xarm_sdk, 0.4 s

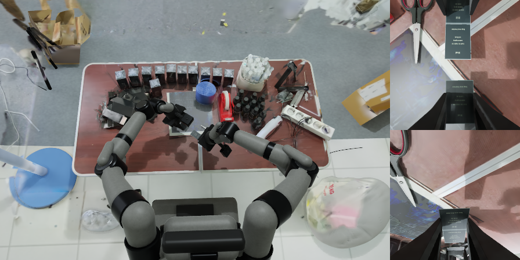R 409 -36 76, 23 32 -92, -80 60 1, 27. L 471 53 80, -28 -45 -85, -81 59 -4, 27. Camera 26 29 1272, 34 -2 -94, -2 -100 2
right.set_servo_cartesian([408.6, -35.7, 75.6, 179.6, 23.0, -127.2])
right.set_gripper_position(252)
left.set_servo_cartesian([471.0, 52.5, 79.9, -177.0, -32.1, -127.5])
left.set_gripper_position(252)

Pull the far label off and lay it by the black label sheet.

right.set_servo_cartesian([456.5, -34.2, 73.0, 178.5, 21.9, -138.5])
right.set_gripper_position(149)
left.set_servo_cartesian([442.2, 60.7, 77.3, -178.9, -35.1, -120.9])
left.set_gripper_position(155)
